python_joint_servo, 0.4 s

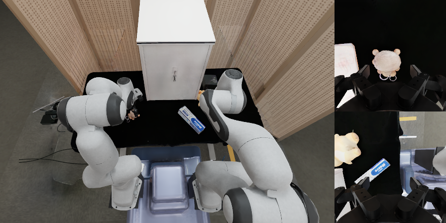R joints -1 -40 1 -154 0 113 45, 332 -249 298, 0 0 -100, -100 0 0, 85. L joints 15 11 -13 -142 4 152 6, 468 261 69, -2 -1 -100, -80 -60 2, 85. Camera -146 19 1122, 51 -1 -86, 2 -100 2
right.servo_j([-0.016, -0.703, 0.016, -2.680, 0.008, 1.978, 0.781])
right.gripper.move(0.085)
left.servo_j([0.263, 0.186, -0.229, -2.485, 0.075, 2.644, 0.112])
left.gripper.move(0.085)

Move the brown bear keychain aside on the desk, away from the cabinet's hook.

left.servo_j([0.245, 0.283, -0.204, -2.467, 0.147, 2.740, 0.083])
